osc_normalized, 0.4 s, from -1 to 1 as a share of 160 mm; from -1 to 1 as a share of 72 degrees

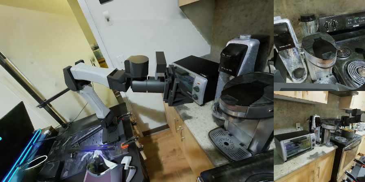R 384 -241 332, 91 -34 -25, -36 -93 -8, 57. Camera 201 -521 602, 5 85 -53, 93 -24 -29

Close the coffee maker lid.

done
